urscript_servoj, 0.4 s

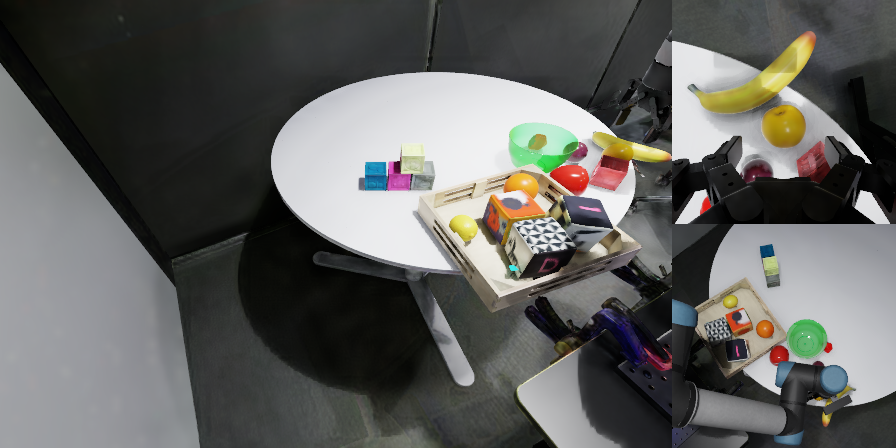R joints -229 -60 104 -134 -90 56, 487 -361 96, 0 1 -100, -97 26 0, 80. Camera 126 542 548, 66 -23 -71, -41 -91 -8
servoj([-4.0025, -1.0523, 1.8199, -2.3344, -1.5708, 0.9721])
rq_move(16)

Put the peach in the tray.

servoj([-3.9997, -0.9339, 1.8487, -2.4830, -1.5714, 0.9749])
